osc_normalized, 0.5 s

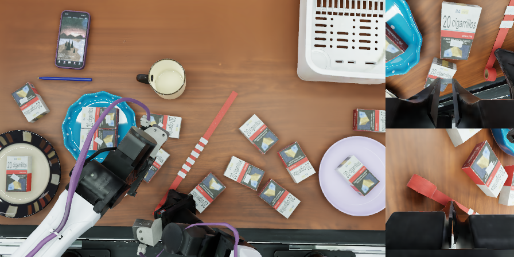R 172 55 18, 38 64 -67, 86 1 50, 0. L 223 145 84, 12 -5 -99, -53 -85 -2, 19. Camera 278 -22 844, 8 2 -100, 0 -100 -2

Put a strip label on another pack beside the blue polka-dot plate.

[0.004, -0.005, 0.000, 0.000, 0.000, 0.000, 0.99, -0.144, 0.242, -0.097, 0.020, 0.019, 0.002, 0.86]
